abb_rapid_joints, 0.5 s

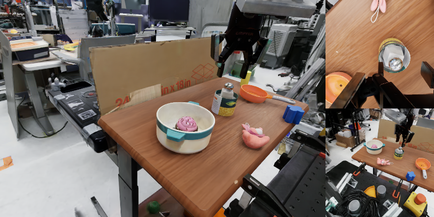R joints 6 12 -8 -132 2 144 30, 532 -13 117, 2 1 -100, 55 84 2, 60. Camera 268 428 264, 68 -55 -48, -60 -79 6
MoveAbsJ [6.0,11.9,-7.5,-131.7,2.4,144.1,30.1], vmax, fine, tool0;
g_MoveTo 59.8;

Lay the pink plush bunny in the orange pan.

MoveAbsJ [9.7,-1.4,-7.1,-148.0,-1.5,145.8,51.4], vmax, fine, tool0;
g_MoveTo 69.5;
